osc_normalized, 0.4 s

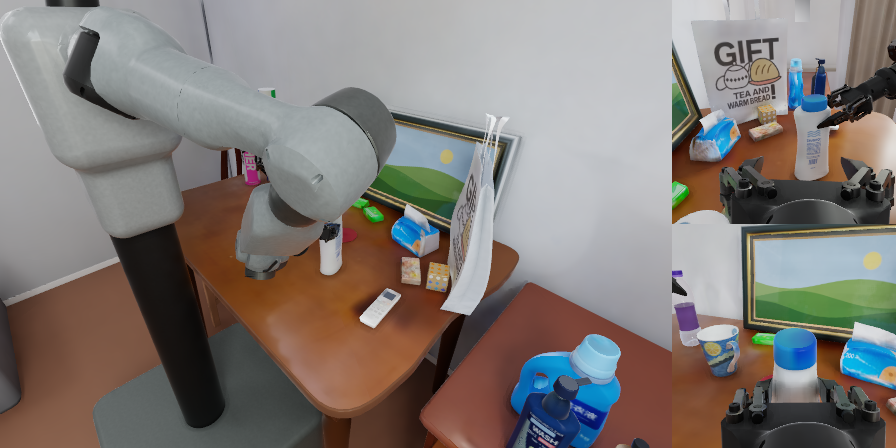R 392 -178 149, 85 40 -35, 42 -91 0, 51. L 412 44 218, 8 -92 -38, -100 -9 -1, 88. Camera -108 -781 614, 56 65 -51, 76 -65 0

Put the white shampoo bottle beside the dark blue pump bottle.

[0.001, 0.003, 0.074, -0.005, -0.001, -0.001, 0.75, 0.000, 0.000, 0.000, 0.000, 0.000, 0.000, -1.00]
